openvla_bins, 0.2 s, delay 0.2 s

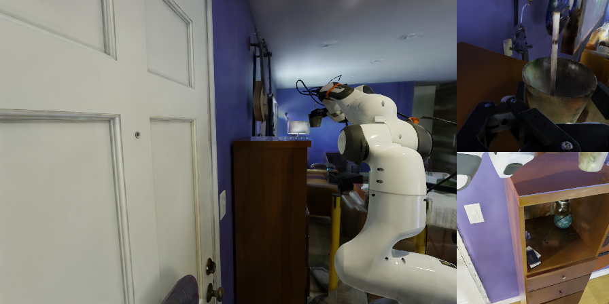R 489 -199 1268, -25 13 96, 96 -8 26, 73. Camera 100, -3 -99 -13

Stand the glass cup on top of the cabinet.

113 136 138 127 117 126 96
